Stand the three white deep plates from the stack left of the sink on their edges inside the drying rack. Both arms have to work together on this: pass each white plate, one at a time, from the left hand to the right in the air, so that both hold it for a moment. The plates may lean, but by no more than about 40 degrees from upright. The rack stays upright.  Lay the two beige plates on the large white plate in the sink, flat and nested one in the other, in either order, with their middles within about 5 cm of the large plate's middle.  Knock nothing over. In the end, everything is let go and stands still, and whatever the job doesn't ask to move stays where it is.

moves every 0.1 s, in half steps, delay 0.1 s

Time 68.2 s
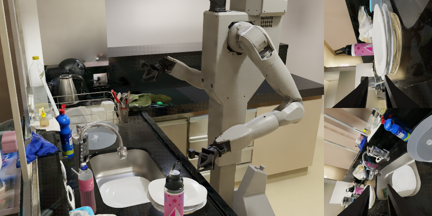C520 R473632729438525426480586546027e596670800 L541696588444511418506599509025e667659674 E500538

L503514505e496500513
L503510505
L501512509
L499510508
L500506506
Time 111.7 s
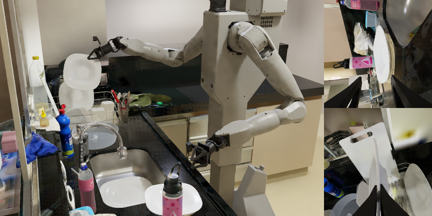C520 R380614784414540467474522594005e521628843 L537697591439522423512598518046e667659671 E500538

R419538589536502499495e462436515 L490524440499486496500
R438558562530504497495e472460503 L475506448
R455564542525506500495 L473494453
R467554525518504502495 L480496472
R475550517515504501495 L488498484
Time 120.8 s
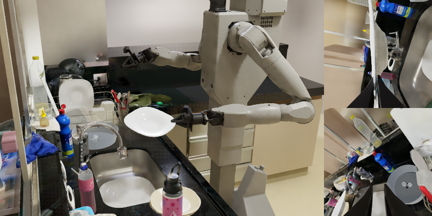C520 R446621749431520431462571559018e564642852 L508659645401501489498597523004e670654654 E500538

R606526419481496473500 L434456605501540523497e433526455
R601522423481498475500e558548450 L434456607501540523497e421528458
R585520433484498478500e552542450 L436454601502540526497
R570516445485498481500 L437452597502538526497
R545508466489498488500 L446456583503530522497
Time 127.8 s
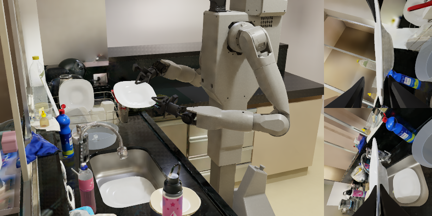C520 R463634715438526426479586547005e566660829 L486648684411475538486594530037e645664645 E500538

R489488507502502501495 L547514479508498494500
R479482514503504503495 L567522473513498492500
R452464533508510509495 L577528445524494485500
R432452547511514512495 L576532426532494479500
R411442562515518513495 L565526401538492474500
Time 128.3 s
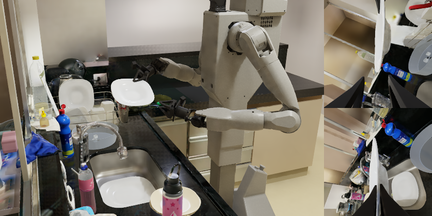C520 R456629721433527430479583552005e561658829 L500652672407477529493588546037e658658643 E500538

R403436567516520516495 L555524394541492471500
R401430567518520516495 L547520387545490472500
R400430569518520516495e432476497 L543518386547490473500
R398432570518518516495e432474497 L540520383547490471500
R396434574518520516495 L538520382545490470500
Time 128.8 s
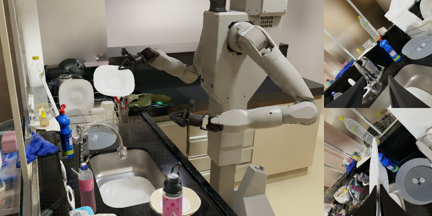C520 R433615737420526446479572566005e546653831 L511656640401491513505561579037e672647637 E500538

R398446576523516514495 L539522380547488471500
R395450584525516514495 L540524383550488470500
R393460591527512513495 L546532384553486471500
R393468596530510510495 L548540383555484474500
R397484599534506507495e450440530 L550548390559482475500
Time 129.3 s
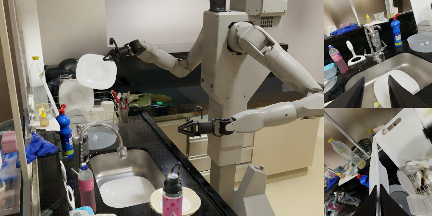C520 R411607753414527457479557579005e533644835 L520660612400509502504520598037e679639633 E500538

R395492603536504505495e455440530 L553552395560480475500e508508534
R398502602535502501495 L555554400561476480500e500524551
R399506606537504502495 L556556405562472482500
R400504607537504503495 L552560416564474485500
R403506605537504503495 L550558417561474486500e478534537
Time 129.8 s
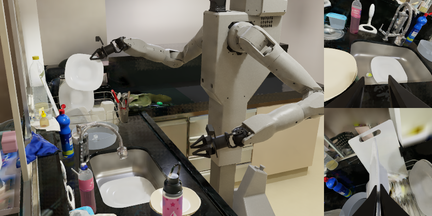C520 R388611774414538465475530592005e523630842 L534675586405530493483465592037e681641639 E500538

R414526592535502501495 L550556415559472487500e468542540
R421540582535504501495 L550558422562468491500
R440558554530504499495 L551562426563470487500
R458568533522504497495 L550560422561472486500
R472558516515504499495 L541554419559472487500
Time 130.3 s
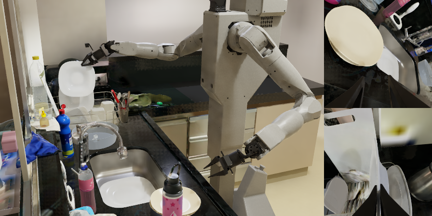C520 R371628789417549475472502596005e515620843 L550692564413548491454424546037e673649644 E500538

R474546515514506502495 L534554421558472489500e460506460
R480524510510504503495 L509548440551476493500e467496445
R483506513506504502495 L496550455544482489500
R484490516503506503495 L476532469525488493500
R486480518504506506495 L454512487515494500500e480484451
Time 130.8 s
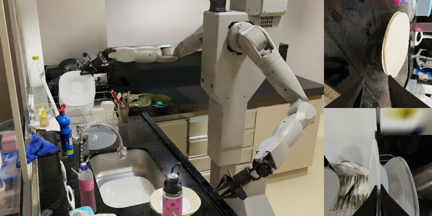C520 R369639787418552476471497596005e514622841 L555705550419558495442419504037e665652637 E500538

R488480517504506506495e495482509 L463508503508498501500e506468449
R490484518503506505495e497480510 L489506494
R489482520503506505495 L504496480
R486476523503506505495 L499498496e504488487
R491482516 L501502504e504490493
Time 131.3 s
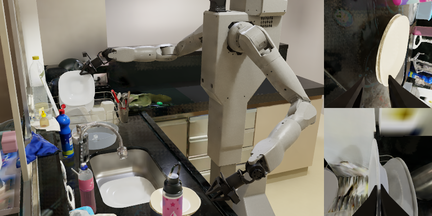C520 R368638788417551478472496596005e513620842 L548707549418558496442418499037e663649630 E500538

R498492508
R501500504 L503496497
L501496496
hold
hold
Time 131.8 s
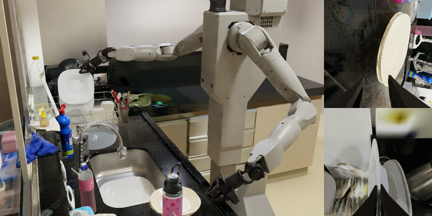C520 R368637789416551479473496596005e513620842 L547707550418558497442418499037e663649629 E500538

R499496502
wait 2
R496510501503500499495 L492498504503500499500
R493524502503500497495 L485500508
R489540501504498493495 L472504508e493490481
R485552500505498491495 L460506506e486490477
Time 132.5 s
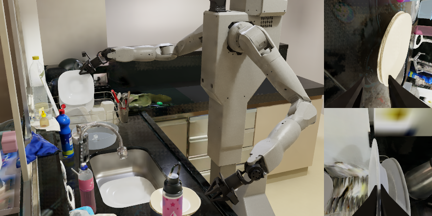C520 R366641792417553481474494596005e512620841 L546709551419558497442419497037e662649628 E500538

R487550500499498491495 L458502499
R491544503494500494495 L457498490
R493536510489500494495 L456502494
R493534517489500496495 L458506499
R494534519489500496495 L470502497
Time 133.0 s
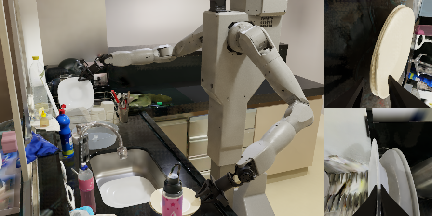C520 R364652794420556477472500596005e511621838 L536712552419558498442419497037e657650625 E500538

R496532513489500494495 L478498495e488494486
R499528510491500495495 L490498497e498490487
R498526506493500496495 L496494499
R499518504494500498495 L499494497
R499514502 L498494499
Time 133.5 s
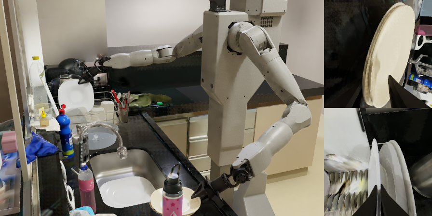C520 R363657797422556473472507596005e511622837 L533712551419558498442419498037e655650623 E500538

R501508498 L498496499
R503504499 L498496499
R503504499 L498496499
R503504499 L500496500
R503504499 L500496500
hold
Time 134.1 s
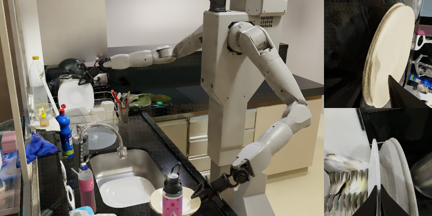C520 R363659797422556472472509596005e511623836 L533712551419558498442419498037e655650623 E500538

hold
hold
hold
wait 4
R500498500498500499515 L500496500501500498463
R500498500498500499515 L500496500501500498463
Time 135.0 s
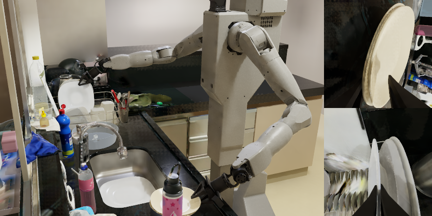C520 R363659796422556472472509596006e511623836 L533712551419558498442419498030e655650623 E500538

R500498500499500497512 L498496499500500500479
R506506496 L500496500500500500491
R504504495 L500496500500500500491
R503504497 L501498498500500500491
R503504497
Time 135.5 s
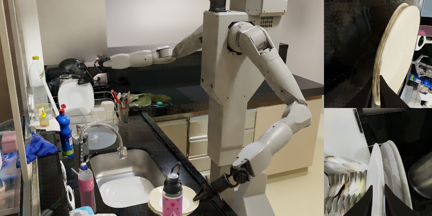C520 R362657797421555473473509596018e511623837 L534712551419559498441419497010e655650623 E500538

R510494501 L498496499
R518488504 L499496502
R532466510 L500490500
R545456523 L500484500
R560440530 L498468499
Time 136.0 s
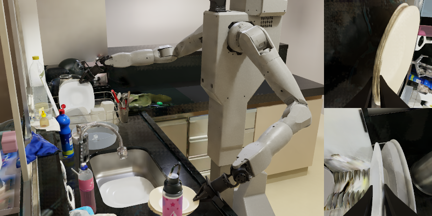C520 R366654797422556471472510595018e514621841 L534712551419559498441419497010e655650623 E500538

R571434535 L498452499
R588434528 L470448522501510504491
R598436523 L446454544501522504491
R594448514 L416472572500534506491
R589454510e560436568 L398482582499540508491
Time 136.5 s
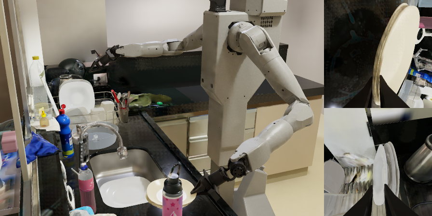C520 R385636801422555471472511595018e527612858 L527706559420559509441420505010e653648619 E500538

R566466509e545448550 L395494577500538506491
R546476507e533458536 L401496567499534504491
R524496504 L404500557497530501491e428478443
R507504504 L406502558496530499491e423472439
L412504549493530496491
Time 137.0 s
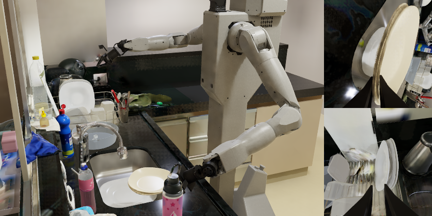C520 R395630802422556471471509595018e534604867 L507712580426560532444420521010e638649613 E500538

R499498504 L406502545495528496491
L404512557497526497491e399492474
L405522572499526497491e397490479
L413532567497524497491e401492487
L416532557496520499491e400498497
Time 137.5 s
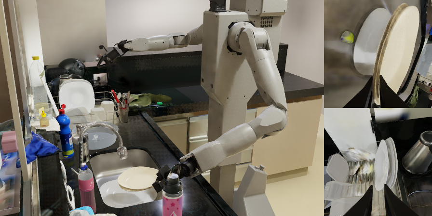C520 R395631803422556472472509596018e534604867 L491719593438565544445424536010e620648607 E500538

L418534551497514501491e406500505
L427538550499510502491e414502512
L437534553501508503491
L447534546500506500491
L458528533
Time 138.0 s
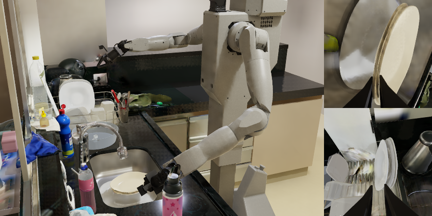C520 R395631803422556472472509596018e534604867 L479733605446569548448427544010e602649608 E500538

L465526529501502503491e452492506
L474520521e461486496
L482514503
L480502491
L483504501
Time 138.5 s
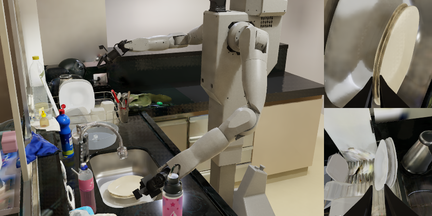C520 R395631803422556472472509596018e534604867 L475742610447569549448427545010e594650611 E500538

L489504509e481488494
L489500515e484486491
L487488502
L487486494
L492488493
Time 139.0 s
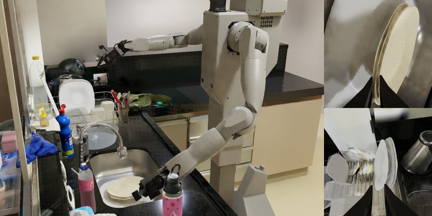C520 R395631803422556472472509596018e534604867 L474744612446568550449427545010e591649611 E500538

L494490498
L494490500
L493490502
L493490502
L494492500
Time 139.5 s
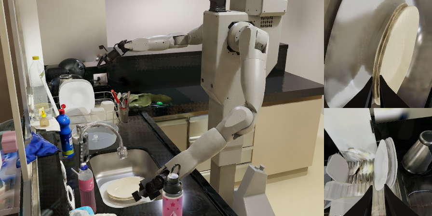C520 R395631803422556472472509596018e534604867 L474744611446568549449427545010e591648610 E500538

L496494501
L497496501
hold
hold
hold
L502498501500500500527
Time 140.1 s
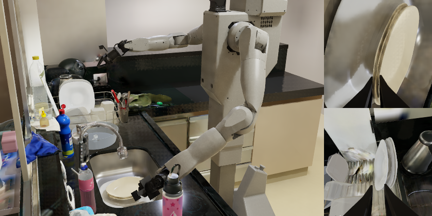C520 R395631803422556472472509596018e534604867 L473743610446568549449427545010e590648610 E500538

L502498501500502500527
L503500499500502500521
hold
L504500499
L506502502
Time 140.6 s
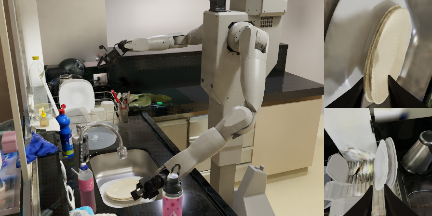C520 R395631803422556472472509596018e534604867 L472742610445567550450425544035e590648610 E500538

R499496502 L506502502
L506508500
L505510497
R500496500 L509514492
L507512492
L513502485
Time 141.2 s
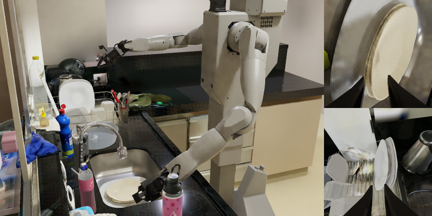C520 R395631803422556472472509596018e534604867 L475746609446568550450426545035e590648610 E500538

L519496479e510480476
L529474474e531470457
L534452452
L500500500500500500500 B500500500
L500500500
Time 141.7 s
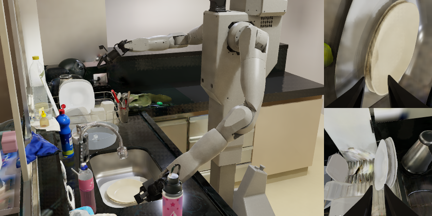C520 R395631803422556472472509596018e534604867 L476744609445565552451424543036e591647609 E500538

L502508494
L493488510
L496494505
L497496501
L499496502
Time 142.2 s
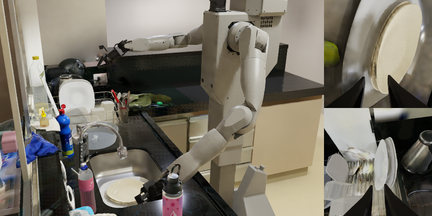C520 R395631803422556472472509596018e534604867 L477746608447568551449426545036e591647608 E500538

L497494501
L500488500
L500480500
L500458500
L507444492
L513430487
L513424487e544456447
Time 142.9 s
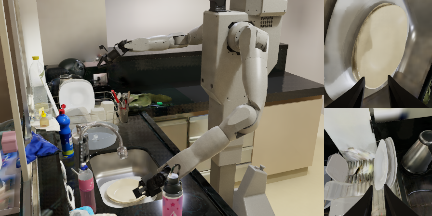C520 R395631803422556472472509596018e534604867 L475737610446567552450425544036e595644604 E500538

L520410483489494501500e563444436
L527400469478490503500
L536380453468484509500
L558390445459480504500
L576406434450474505500e614416446
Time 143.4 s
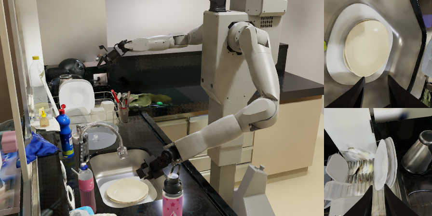C520 R395631803422556472472509596018e534604867 L479711602439572533448432552036e613630590 E500538

L585410424443468507500e611412454
L593426412435466506500e603410460
L601442406433466506500e589412465
L600458404435466506500e571424475
L593470408437466507500e552442483
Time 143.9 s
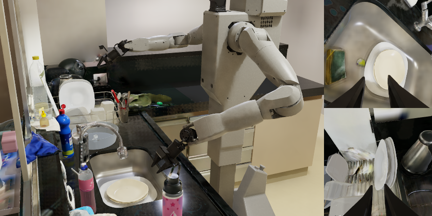C520 R395631803422556472472509596018e534604867 L494696584432572485437454563036e631616582 E500538

L584482416444470505500
L574486419448472504500
L565486414449472507500
L560490410449472509500
L549506406454474506500
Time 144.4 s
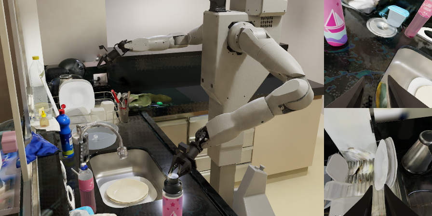C520 R395631803422556472472509596018e534604867 L515689557441541431421484559036e638612582 E500538

L535518410458476506500
L518528418467478506500e489576541
L504532422473482506500e485584548
L506532437478486503500
L511534451483488501500
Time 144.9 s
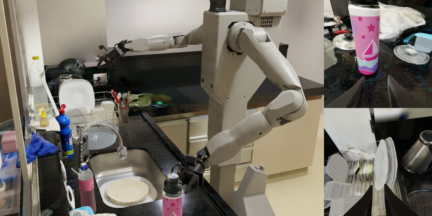C520 R395631803422556472472509596018e534604867 L520695536453514413412498548036e636625589 E500538

L504518468489492503500
L497502476492494504500e495536528
L496492486e502524521
hold
L509518511
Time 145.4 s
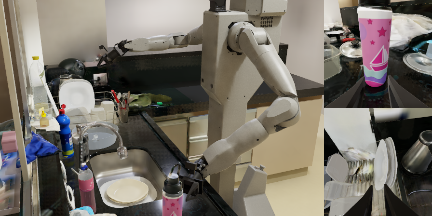C520 R395631803422556472472509596018e534604867 L519695530457507410410499543036e633632594 E500538

L506508506
hold
hold
hold
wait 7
L497498495500500500540
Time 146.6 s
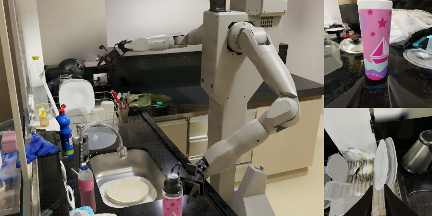C520 R395631803422556472472509596018e534604867 L520698531456508410410499544036e634633594 E500538

L495498490500500500540
L489498475500500500539
L481500467500500500520e488522519
L474496456498500499508e480528523
L476504459
